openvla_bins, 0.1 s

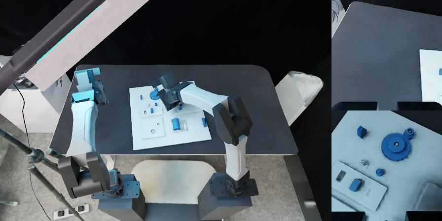R 12 -11 1018, -31 12 94, 80 -51 33, 10. L -285 -37 887, -16 -19 97, 97 -19 12, 0. Camera 917, 0 -55 -84

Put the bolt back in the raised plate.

136 122 132 129 130 134 0 128 128 128 128 128 128 0
